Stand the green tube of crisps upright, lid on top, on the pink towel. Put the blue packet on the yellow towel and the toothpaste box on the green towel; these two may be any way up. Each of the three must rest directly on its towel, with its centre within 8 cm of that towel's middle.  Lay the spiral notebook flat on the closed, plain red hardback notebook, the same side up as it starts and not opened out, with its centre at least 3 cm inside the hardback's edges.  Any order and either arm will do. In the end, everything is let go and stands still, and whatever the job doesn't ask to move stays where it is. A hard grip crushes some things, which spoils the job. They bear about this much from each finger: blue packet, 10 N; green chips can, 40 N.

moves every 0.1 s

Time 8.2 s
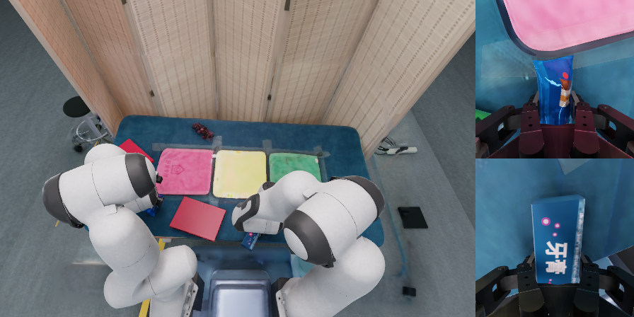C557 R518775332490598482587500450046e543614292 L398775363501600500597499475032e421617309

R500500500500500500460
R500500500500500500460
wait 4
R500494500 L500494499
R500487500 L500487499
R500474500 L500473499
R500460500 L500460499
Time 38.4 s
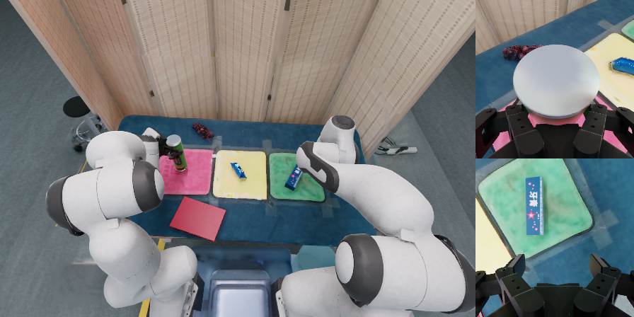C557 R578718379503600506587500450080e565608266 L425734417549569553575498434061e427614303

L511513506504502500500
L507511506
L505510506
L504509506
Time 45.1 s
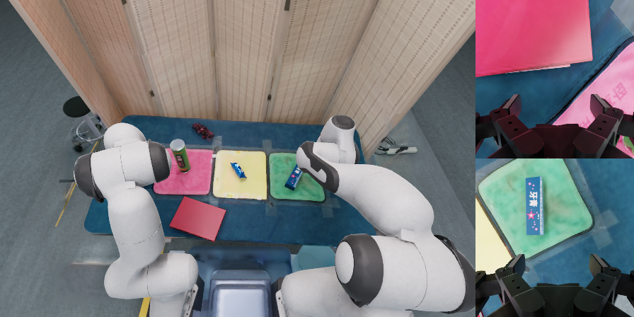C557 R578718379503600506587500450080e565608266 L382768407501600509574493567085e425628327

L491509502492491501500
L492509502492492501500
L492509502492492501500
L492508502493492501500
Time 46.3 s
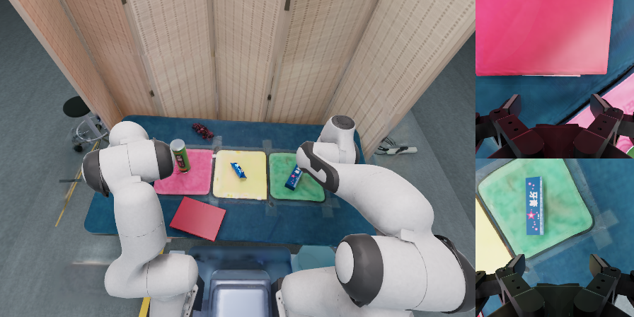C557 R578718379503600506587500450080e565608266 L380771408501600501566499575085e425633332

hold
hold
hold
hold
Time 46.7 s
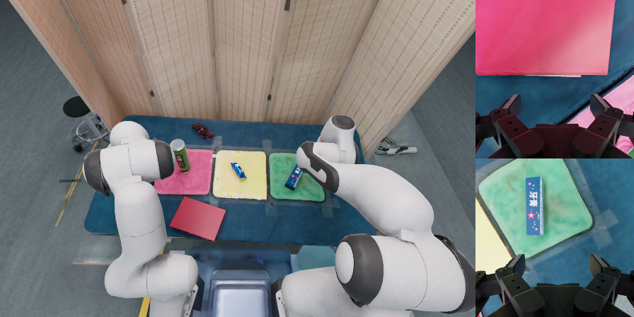C557 R578718379503600506587500450080e565608266 L380772408500600500565500576085e425633333

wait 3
L499507497
L498515493500501500500
L497518494
L496519497
L494515502
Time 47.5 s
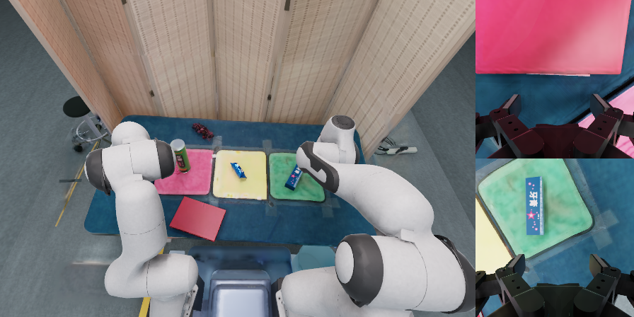C557 R578718379503600506587500450080e565608266 L379775406500600497565502576085e425635334

L493511507503502500500
L490509512504502500500
L489509514504502500500
L487508518504499499500
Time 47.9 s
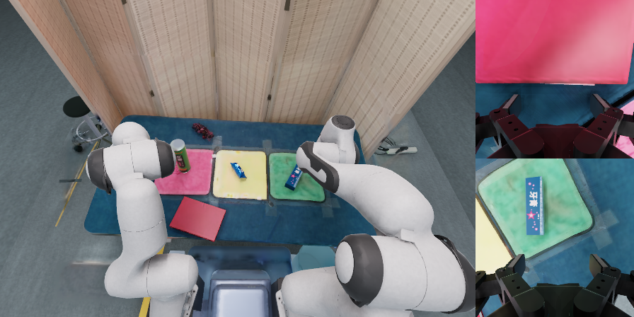C557 R578718379503600506587500450080e565608266 L377778407499600497565503576085e424637336

L486507522504496499500
L485506524503493499500
L486505525503491498500
L490504519502493498500
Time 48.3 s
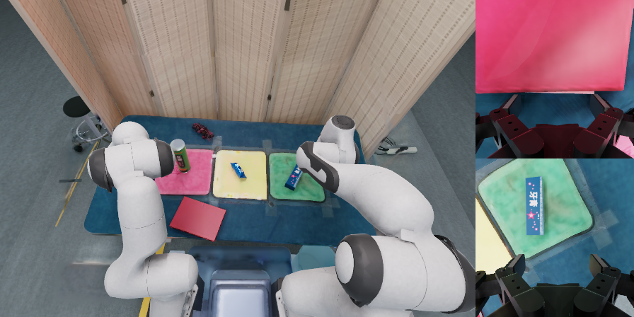C557 R578718379503600506587500450080e565608266 L372778412498600498562503579085e423640338

L490504518502493498500
L490504516502493498500
L490503515502493498500
L492503512502494498500
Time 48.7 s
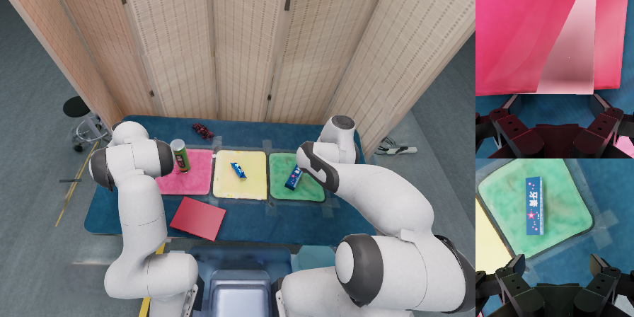C557 R578718379503600506587500450080e565608266 L370779415498600498558502582085e422643340

L492503510502494498500
L492503510502494498500
L491503510502494498500
L491502511502494498500
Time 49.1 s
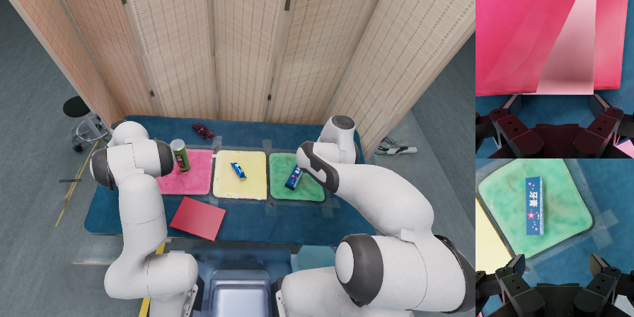C557 R578718379503600506587500450080e565608266 L368779417498600498554502584085e422645341

L491502511502495498500
L493502509502496498500
L495502507502497498500
L497502505502497498500
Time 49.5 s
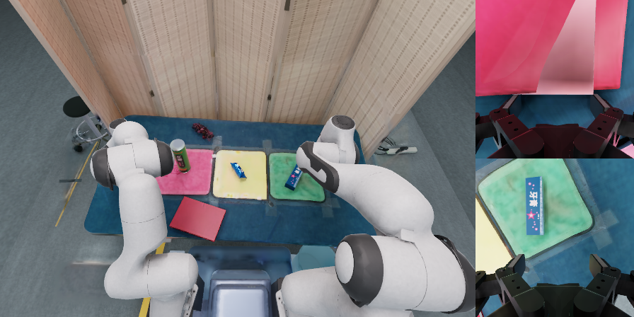C557 R578718379503600506587500450080e565608266 L367779419498600498552502585085e421646342

L498502505502498498500
L498502503
L499501502
hold
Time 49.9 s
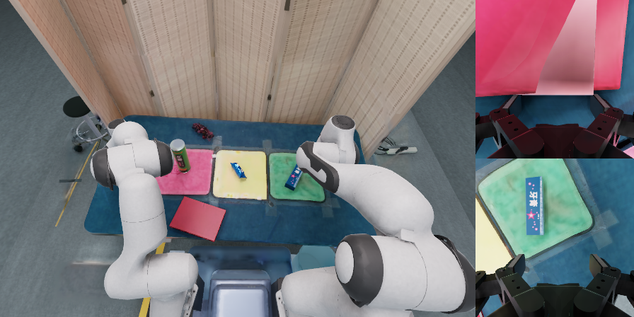C557 R578718379503600506587500450080e565608266 L366779419499600500550501586085e420647342

hold
hold
hold
hold
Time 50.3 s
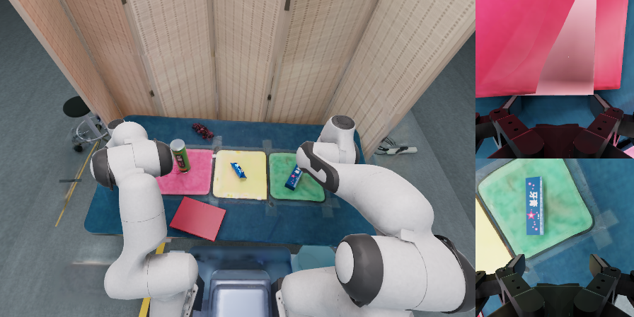C557 R578718379503600506587500450080e565608266 L366779420500600500551500586085e420647342

hold
L504479497502500499500
L507458493503500498500
L494454492509500495500
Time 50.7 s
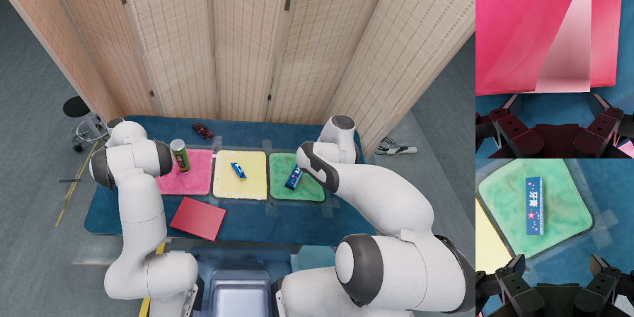C557 R578718379503600506587500450080e565608266 L366776421500600502551498586085e419645341

L480455488514500491500
L479467484513499492500
L471478482514499491500
L470485485516500491500
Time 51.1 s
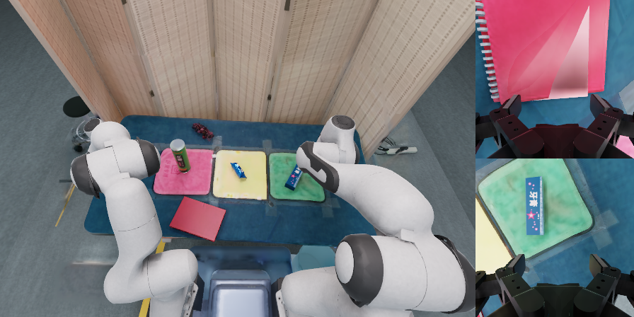C557 R578718379503600506587500450080e565608266 L356766419510598516550481585085e412639334

L480490491514500493500
L475490492515500493500
L472487495516500492500
L477488498514500494500
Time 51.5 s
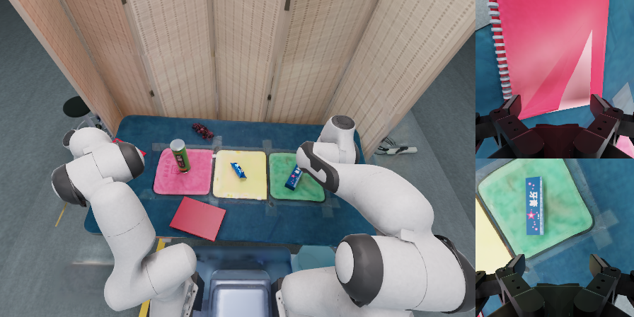C557 R578718379503600506587500450080e565608266 L347764417518593531547464581085e403639329

L472487498514500493500
L469487499516500491500
L475490501513500492500
L469492500514500491500
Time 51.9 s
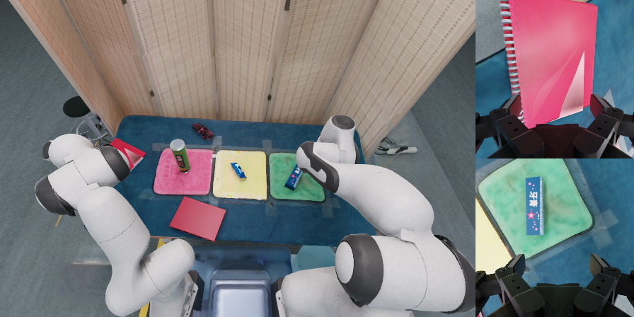C557 R578718379503600506587500450080e565608266 L337760416525586545543448574085e394640324

L466494501515501491500
L473497503513501492500
L468497502514501492480
L465497503516500491480
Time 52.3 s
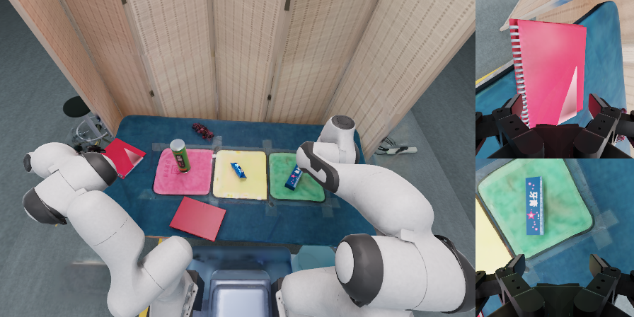C557 R578718379503600506587500450080e565608266 L326757415532575557538434565077e386644321

L472498504513500492484
L469502503515500491493
L466506503517501490500
L466517503519501488500
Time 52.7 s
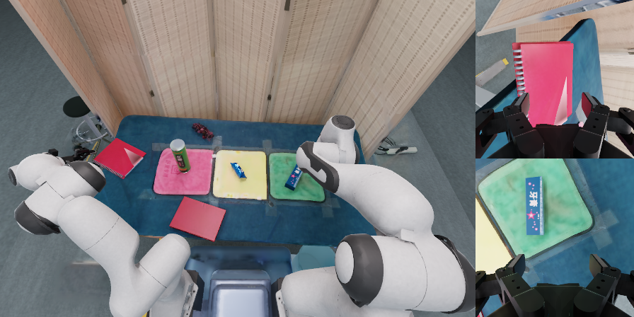C557 R578718379503600506587500450080e565608266 L318755415538564567532423555065e378650317

L467526501519501488500
L475529502515500491500
L483531504512500493500
L491527507509501494500
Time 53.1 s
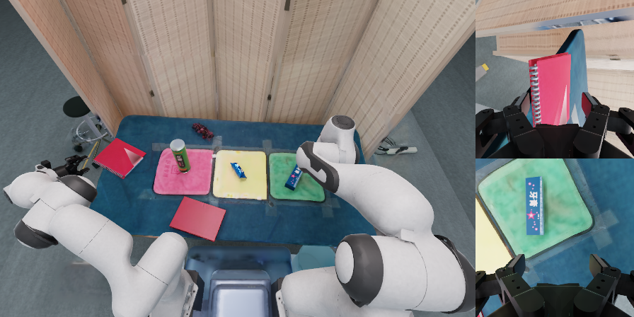C557 R578718379503600506587500450080e565608266 L308762412543546578523411540065e367667313

L495522509507501495500
L497519508506501496500
L497516507505501496500
L498514505504501496500
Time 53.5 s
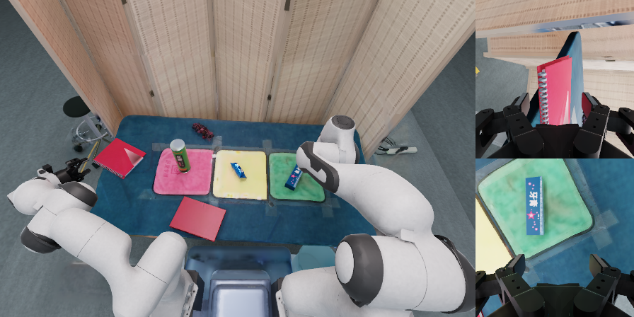C557 R578718379503600506587500450080e565608266 L306767413545540580520408534065e364675312

L499513504503501497500
L500513503503501497500
L501513503502501497500
L501512504502501497500
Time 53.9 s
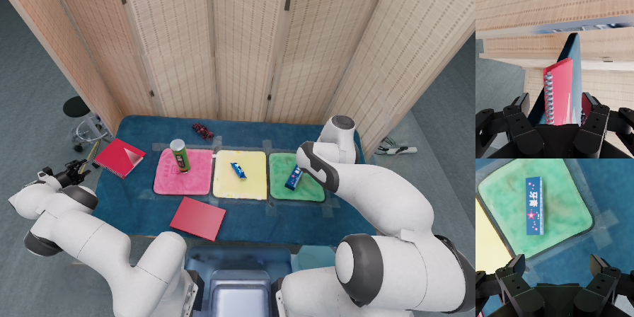C557 R578718379503600506587500450080e565608266 L305770413545536582519407530065e363681311

L502509504501501497500
L503507505
L504505505
L505504504
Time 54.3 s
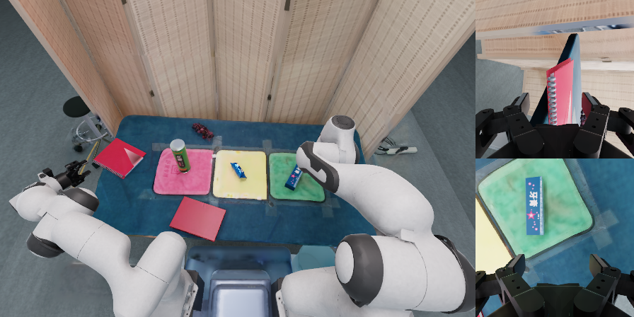C557 R578718379503600506587500450080e565608266 L304771413546534582518406529065e362684311

L505503504
L506503504
L505504503
L504504502
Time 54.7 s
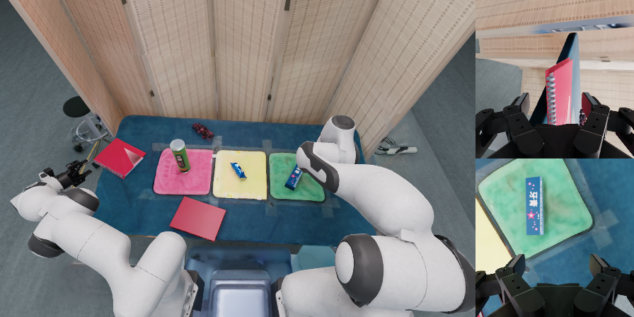C557 R578718379503600506587500450080e565608266 L305771413546533582517406528065e362685311

L502503501
L501502500
L501500500
hold
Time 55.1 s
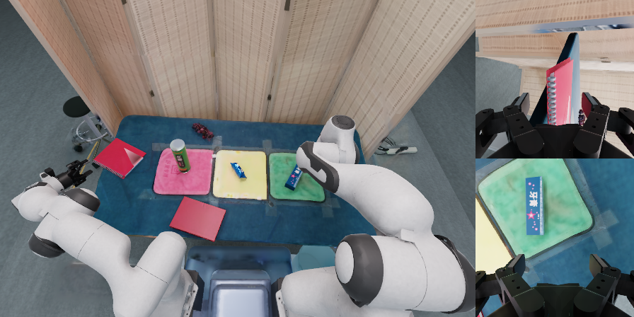C557 R578718379503600506587500450080e565608266 L305772414547533582516406529065e362685311

hold
L501501499
L501501498
hold
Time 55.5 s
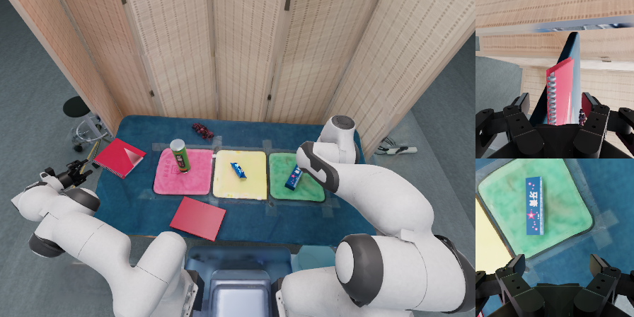C557 R578718379503600506587500450080e565608266 L305772414547533582516406529065e363685312

hold
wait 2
L503504511
L506507521
L506508523
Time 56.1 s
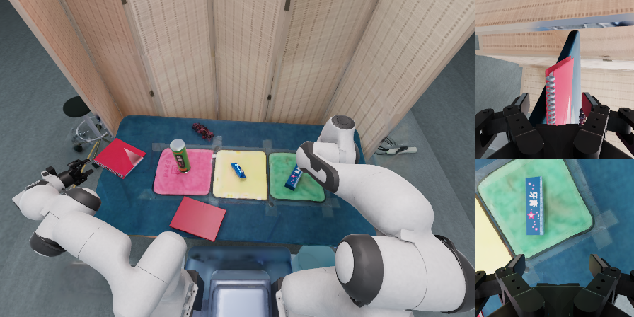C557 R578718379503600506587500450080e565608266 L307772416548534581516406529065e363686313

L507511526
L505512524
L503512522
L499510517501497501500
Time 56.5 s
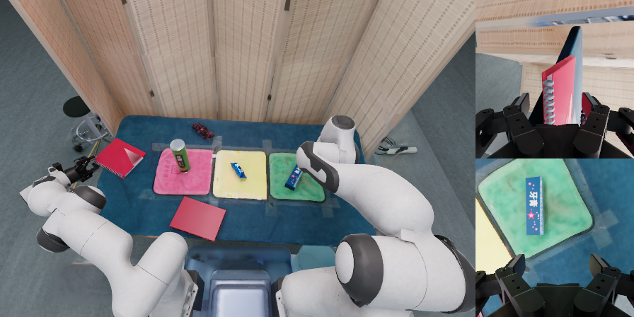C557 R578718379503600506587500450080e565608266 L311774422549535580517406530065e365689316

L498508515501497501500
L497506514501497501500
L497506514501496500500
L498506515501496500500
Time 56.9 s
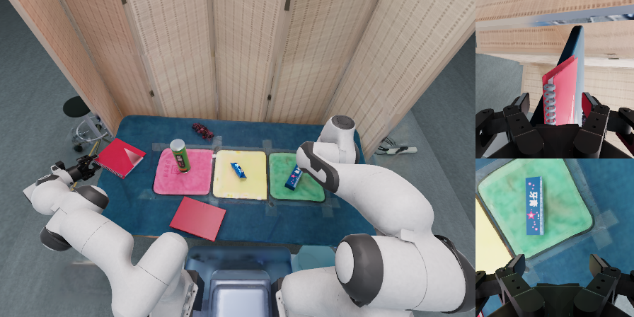C557 R578718379503600506587500450080e565608266 L312776424549535580517406530065e365690317

L499506515502496500500
L499506515502497500500
L498505513502497500500
L496504511502496501500
